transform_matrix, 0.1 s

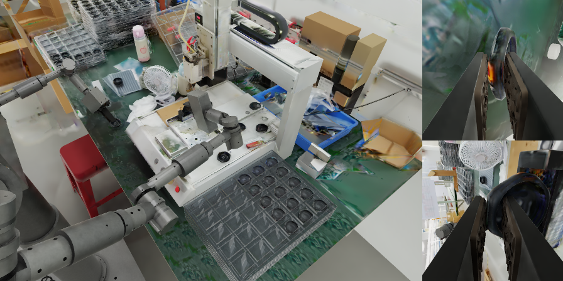R 619 52 249, 1 91 -41, 4 -41 -91, 11. L 383 399 37, 27 -66 -70, 27 -65 71, 10. Camera 176 -721 1007, 40 55 -74, 81 -59 0
right matrix: 0.999 0.041 0.011 0.619 0.007 -0.414 0.910 0.052 0.042 -0.909 -0.414 0.249; gripper: 0.011
left matrix: 0.925 0.266 0.272 0.383 0.380 -0.647 -0.661 0.399 0.000 0.715 -0.700 0.037; gripper: 0.010

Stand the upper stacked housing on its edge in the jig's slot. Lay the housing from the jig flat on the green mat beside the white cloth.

right matrix: 0.999 0.044 0.013 0.619 0.006 -0.417 0.909 0.053 0.046 -0.908 -0.417 0.246; gripper: 0.007
left matrix: 0.925 0.263 0.272 0.383 0.379 -0.649 -0.659 0.399 0.003 0.713 -0.701 0.035; gripper: 0.005
